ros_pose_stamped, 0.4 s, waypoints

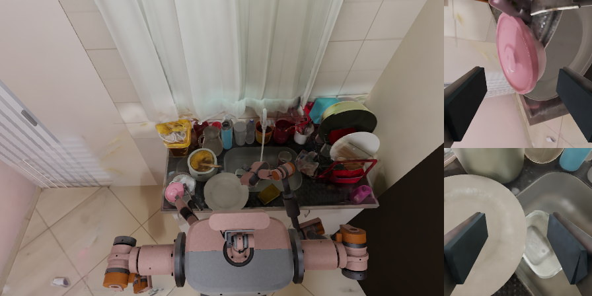R 483 -62 261, 46 46 -76, 74 -67 4, 50. L 367 274 180, 74 43 -51, -33 -43 -84, 57. Camera -173 28 1504, 55 1 -84, -2 -100 -3
right_pose: {position: {x: 0.4833, y: -0.0616, z: 0.2612}, orientation: {x: -0.854, y: -0.387, z: -0.324, w: 0.122}}
right_gripper: {position: 0.0498}
left_pose: {position: {x: 0.3668, y: 0.2743, z: 0.1799}, orientation: {x: -0.795, y: 0.354, z: -0.291, w: 0.398}}
left_gripper: {position: 0.0575}

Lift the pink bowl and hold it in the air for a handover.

right_pose: {position: {x: 0.5246, y: 0.0290, z: 0.2735}, orientation: {x: -0.822, y: -0.481, z: -0.266, w: 0.148}}
right_gripper: {position: 0.0475}
left_pose: {position: {x: 0.3682, y: 0.2752, z: 0.1785}, orientation: {x: -0.794, y: 0.354, z: -0.288, w: 0.401}}
left_gripper: {position: 0.0571}
